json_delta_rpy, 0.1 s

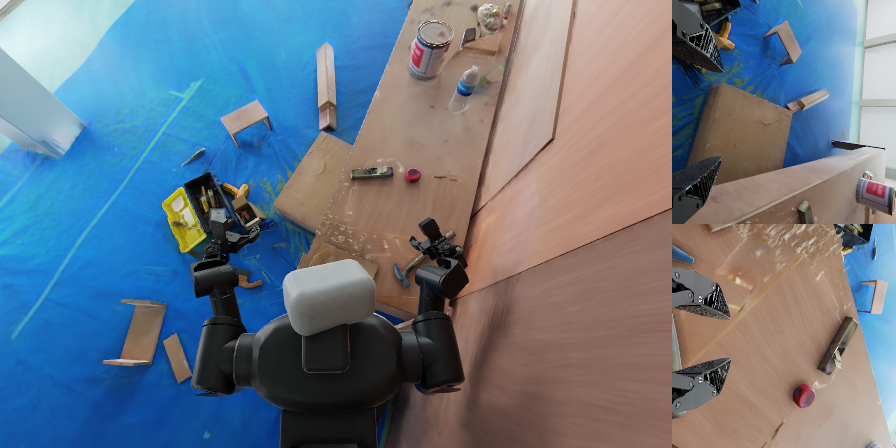R 418 -336 164, 61 15 -78, 51 -83 23, 45. L 490 325 142, 79 -25 -56, -28 -96 2, 92. Camera 15 -19 1294, 37 0 -93, -2 -100 0

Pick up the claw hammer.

{"right": {"position": {"x": 1.6, "y": 3.1, "z": -0.2}, "rotation": {"roll": -2.5, "pitch": -0.1, "yaw": 3.4}, "grip": 0.47}}
